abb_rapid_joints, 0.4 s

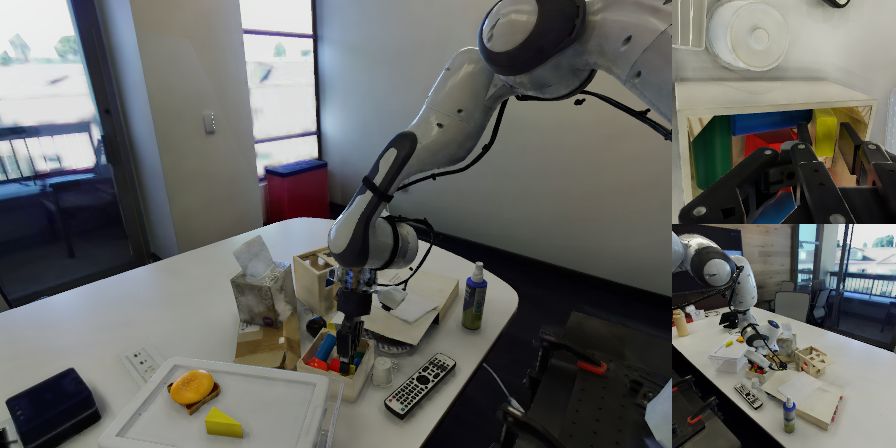R joints -24 55 20 -111 9 152 -40, 538 46 57, -13 39 -91, -32 85 41, 27. Camera 149 530 629, 60 -71 -37, -77 -63 -3
MoveAbsJ [-24.0,55.3,20.5,-110.8,9.2,152.1,-40.4], vmax, fine, tool0;
g_MoveTo 26.7;

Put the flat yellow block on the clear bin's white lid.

MoveAbsJ [-24.0,55.0,20.4,-111.2,9.2,151.9,-40.2], vmax, fine, tool0;
g_MoveTo 27.0;
